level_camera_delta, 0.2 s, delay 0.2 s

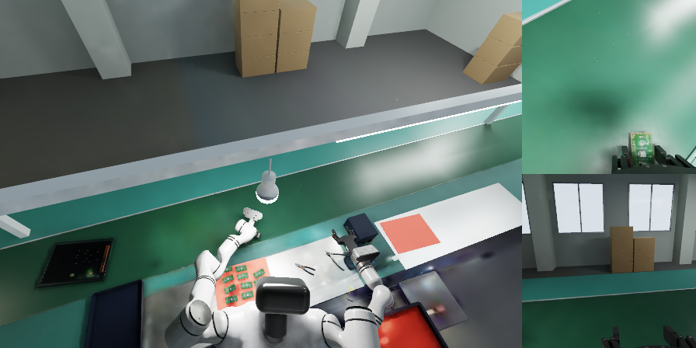R 411 1036 486, -22 28 93, 97 0 23, 64. L 1 1242 561, 13 93 35, 93 0 -37, 40. Camera 1262, 3 78 62, 100 -3 0

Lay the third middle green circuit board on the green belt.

L489461451501524499501
